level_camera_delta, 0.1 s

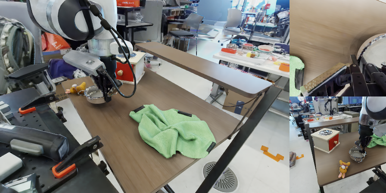R -123 321 495, -2 100 1, -81 -2 58, 8. Camera 355, 2 53 85, 100 -4 0

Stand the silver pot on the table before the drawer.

R497506498499501498492
